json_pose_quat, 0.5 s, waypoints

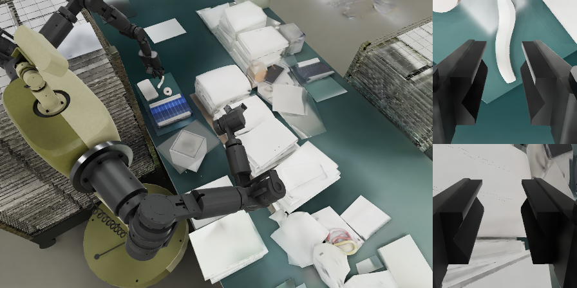R 617 -112 215, 70 32 -64, 71 -20 67, 25. L 544 451 84, 17 12 -98, -55 84 1, 23. Camera -12 -624 1235, 36 38 -85, 73 -69 0
{"right": {"position": [0.617, -0.112, 0.215], "rotation": [0.134, 0.662, 0.618, 0.403], "gripper": 0.025}, "left": {"position": [0.544, 0.451, 0.084], "rotation": [0.102, -0.283, 0.953, 0.035], "gripper": 0.023}}

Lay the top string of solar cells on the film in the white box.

{"right": {"position": [0.590, -0.192, 0.242], "rotation": [0.133, 0.663, 0.618, 0.401], "gripper": 0.027}, "left": {"gripper": 0.024}}
